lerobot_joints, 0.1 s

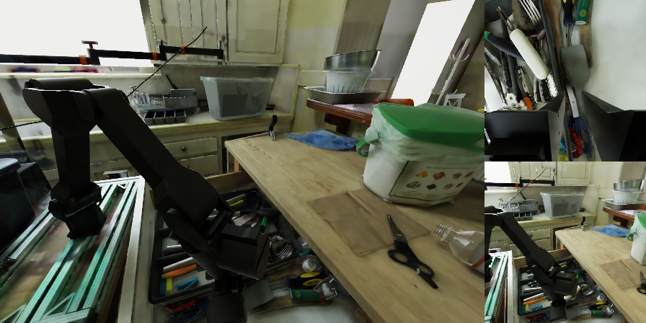R joints -39 119 74 -34 -17 -29, 346 -218 -93, 33 12 -94, -13 -98 -17, 21. Camera 290 -447 315, 25 85 -46, 96 -28 2
{"j1.pos": -39.4, "j2.pos": 119.2, "j3.pos": 73.6, "j4.pos": -33.6, "j5.pos": -17.3, "j6.pos": -28.8, "grip.pos": 25}

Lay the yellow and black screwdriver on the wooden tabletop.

{"j1.pos": -37.2, "j2.pos": 128.0, "j3.pos": 81.2, "j4.pos": -29.2, "j5.pos": -20.8, "j6.pos": -25.2, "grip.pos": 25}
